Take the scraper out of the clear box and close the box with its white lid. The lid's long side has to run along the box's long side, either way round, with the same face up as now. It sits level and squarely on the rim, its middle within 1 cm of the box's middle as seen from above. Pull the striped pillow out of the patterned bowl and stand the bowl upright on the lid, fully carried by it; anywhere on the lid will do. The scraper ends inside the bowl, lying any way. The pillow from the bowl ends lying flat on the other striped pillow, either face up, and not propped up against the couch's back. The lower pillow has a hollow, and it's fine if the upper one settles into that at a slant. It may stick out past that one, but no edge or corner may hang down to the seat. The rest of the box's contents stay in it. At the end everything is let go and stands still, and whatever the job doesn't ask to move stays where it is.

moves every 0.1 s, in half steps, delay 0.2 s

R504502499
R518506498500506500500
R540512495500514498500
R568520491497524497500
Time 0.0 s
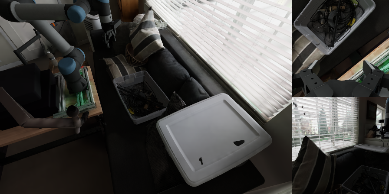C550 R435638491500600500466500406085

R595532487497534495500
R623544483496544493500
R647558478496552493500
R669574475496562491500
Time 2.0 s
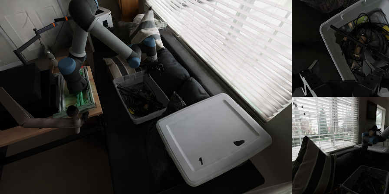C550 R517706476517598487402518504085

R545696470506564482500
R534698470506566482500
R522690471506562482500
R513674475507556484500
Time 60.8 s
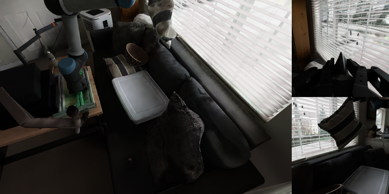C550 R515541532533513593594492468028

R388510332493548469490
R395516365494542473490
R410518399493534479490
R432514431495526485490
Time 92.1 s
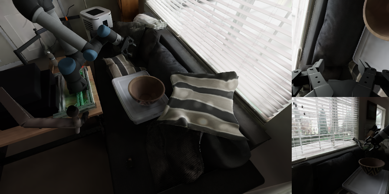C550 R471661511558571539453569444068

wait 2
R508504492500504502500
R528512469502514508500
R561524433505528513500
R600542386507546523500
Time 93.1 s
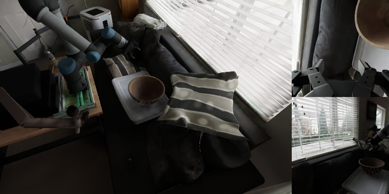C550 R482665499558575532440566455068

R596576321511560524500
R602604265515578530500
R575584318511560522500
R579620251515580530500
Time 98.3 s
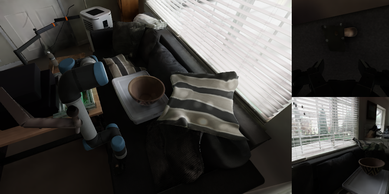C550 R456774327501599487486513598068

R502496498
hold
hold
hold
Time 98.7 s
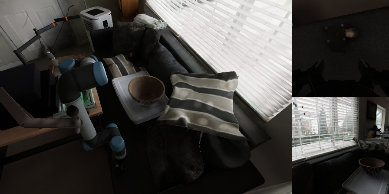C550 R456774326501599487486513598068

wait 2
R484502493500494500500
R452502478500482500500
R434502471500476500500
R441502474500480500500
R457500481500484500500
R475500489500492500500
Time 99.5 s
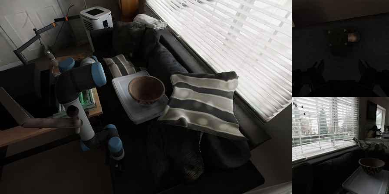C550 R451774324502599487479514597068

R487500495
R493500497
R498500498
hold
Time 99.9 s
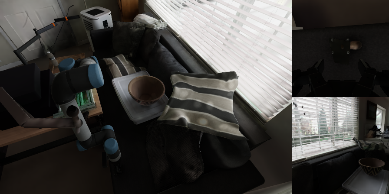C550 R448774323503599487476514596068

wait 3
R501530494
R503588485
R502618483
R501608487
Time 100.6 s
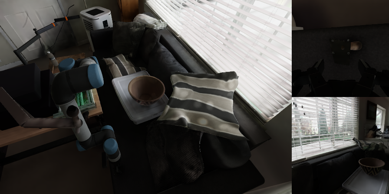C550 R448774322503599487476514596068

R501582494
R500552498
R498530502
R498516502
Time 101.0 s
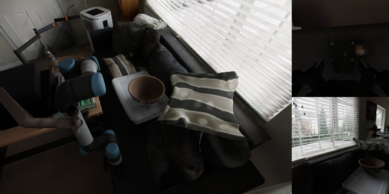C550 R448786320503599486476514596068

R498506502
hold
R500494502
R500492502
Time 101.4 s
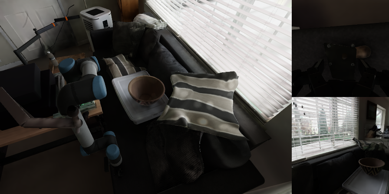C550 R448790320503599487476514596068

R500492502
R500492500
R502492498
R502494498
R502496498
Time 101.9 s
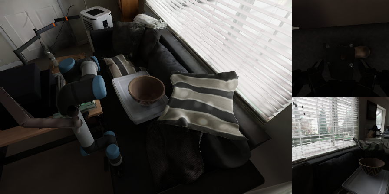C550 R448789321503599487476513596068

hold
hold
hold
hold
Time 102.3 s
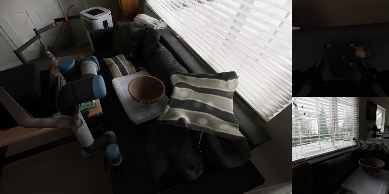C550 R448789320503599487476513596068

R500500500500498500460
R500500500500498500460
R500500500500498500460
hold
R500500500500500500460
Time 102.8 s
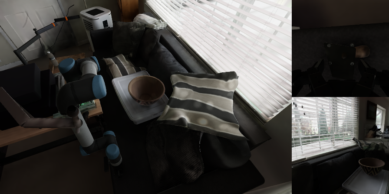C550 R448789320503599487476513596063

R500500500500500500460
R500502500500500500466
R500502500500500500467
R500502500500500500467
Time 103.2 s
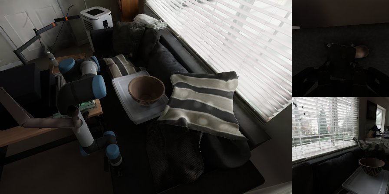C550 R448788320503599487475514596033

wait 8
R511490506
R544458521496496499490
R592408547493490495490
R650346586486482493490
R634360577489484494490
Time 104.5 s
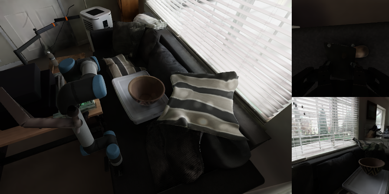C550 R449787321503599486475514596033

R671314618484478491490
R630354597488482492490
R663308647485476489490
R625348620488482492490
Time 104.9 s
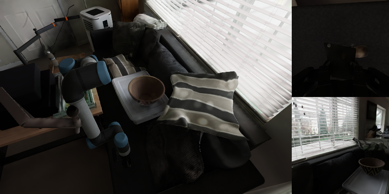C550 R466771331507598482469519593033

R654300681485474487490
R616342647488480490490
R637296714484474485490
R601340670489480488490
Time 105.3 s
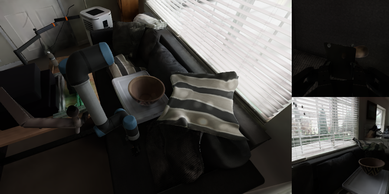C550 R483751347513597478461525589033

R609300736486474483490
R578344688491480486490
R577312749490472482490
R553354695493478485490
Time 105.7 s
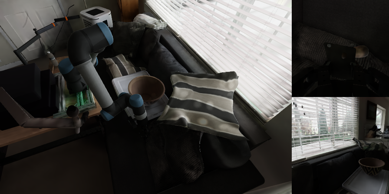C550 R497731369520595474455532583033

R542328749492474481490
R526370693493480485490
R512350733492476481490
R504388677495482487490
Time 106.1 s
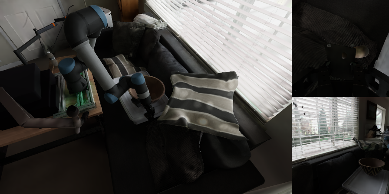C550 R505712395529592474449538577033

R490374707494478483490
R477374712496478482490
R467382706498478482490
R466404671499482486490
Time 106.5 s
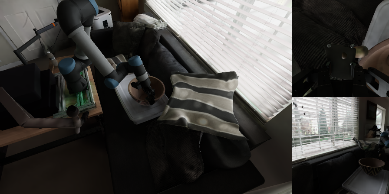C550 R506697419537589474445543571033

R471434619500488490490
R479460572499492494490
R488476537
R492486520
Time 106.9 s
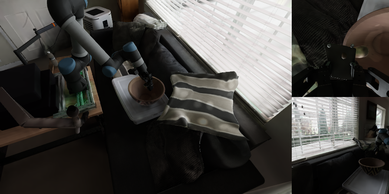C550 R503685440544587477443547567033

R496490509
R495494507
R497496505
R498498502
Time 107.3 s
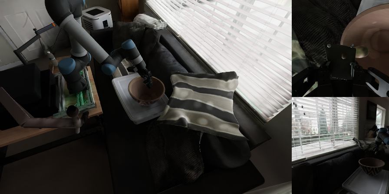C550 R502683443546586477442548566033

hold
hold
hold
hold
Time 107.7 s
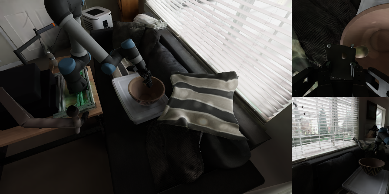C550 R502683444546586477442548566033

R502516502503500503490
R511558512506500511490
R519620529511500522490
R523690548516500535490
R517750568520500547490
R511712559517500539490
R498734568518500543490
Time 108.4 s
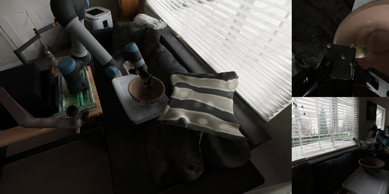C550 R503694446539590480439541567033

R483738571516500546490
R473736572516500544490
R470700560512500538490
R476642542508500527490
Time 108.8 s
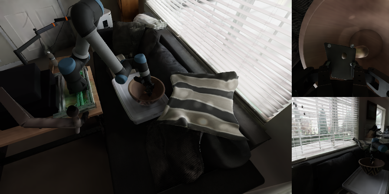C550 R504722454522597487433524570033

R483588526505500515490
R491548514504500509490
R496526509
R499514504
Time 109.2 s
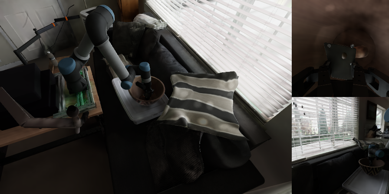C550 R501741460509599491430513571033

R499508504
R500506502
hold
hold
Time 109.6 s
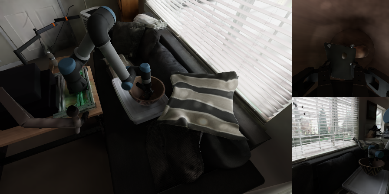C550 R500743461508599492430511571033

hold
hold
R500498500498500498540
R500498500498500498540
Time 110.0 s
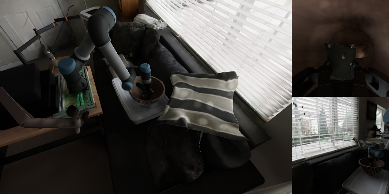C550 R500744461507599492430511571033

R500498500498500498540
R498498498500500500540
R498500498500500500540
R498500498500500500534
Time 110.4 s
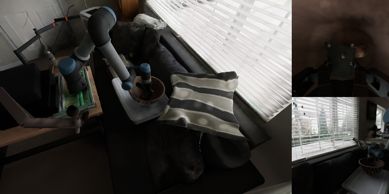C550 R501744461508599492430512571043

R500498500500500500521
R500498500500500500512
R502498500500500500510
hold
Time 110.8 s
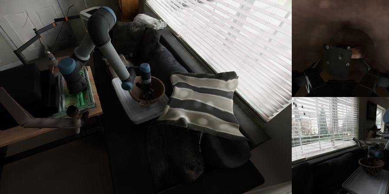C550 R500744461508599492430512571078

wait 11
R500496500504500499500
R500484500512498499500
R502466500524494497500
R504442501539492491500
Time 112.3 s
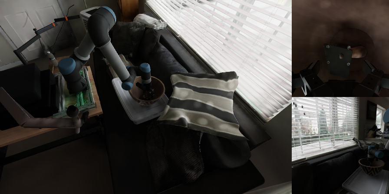C550 R501743461508599492430511571085

R506414501552490486500
R508384500563488478500
R512356497569488470500
R513334495573488461500
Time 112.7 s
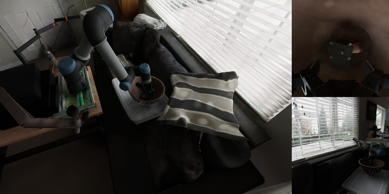C550 R502736461512599509428502569085

R514318491572488456500
R515312484565490451500
R512320481557494451500
R510342479547496455500
